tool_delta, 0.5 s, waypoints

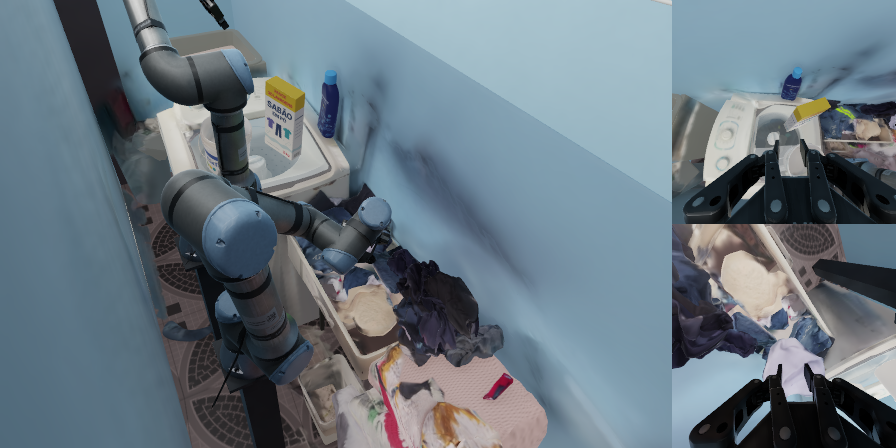R 76 956 1024, -5 80 59, -95 -22 23, 37. L -363 548 1592, 43 88 19, 45 -3 -89, 35. Camera 1306, 0 66 75, 100 0 0

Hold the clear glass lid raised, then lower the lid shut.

R508494484498497496463 L500500500500500500499
